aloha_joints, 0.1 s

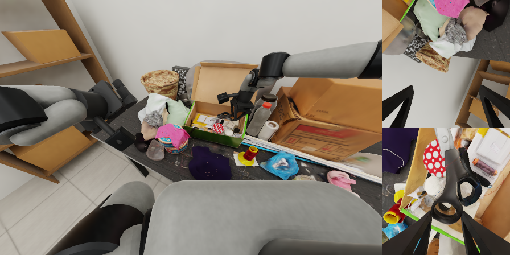R joints -91 52 -82 -106 23 39 -65, 464 -147 176, -1 9 -100, 100 2 -1, 40. L joints 51 61 126 -146 20 -39 -78, 325 267 324, 79 0 -61, -35 82 -46, 89. Torso joints 519. Base. Camera 63 60 508, 70 1 -71, 0 -100 -1
[0.887, 1.070, 2.191, -2.556, 0.357, -0.687, -1.364, 0.99, -1.581, 0.908, -1.440, -1.849, 0.393, 0.678, -1.133, 0.45, 0.519, 0.000, 0.000, 0.000]

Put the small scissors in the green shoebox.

[0.887, 1.070, 2.191, -2.556, 0.357, -0.687, -1.364, 0.99, -1.555, 0.818, -1.400, -1.795, 0.441, 0.800, -1.105, 0.00, 0.519, 0.000, 0.000, 0.000]
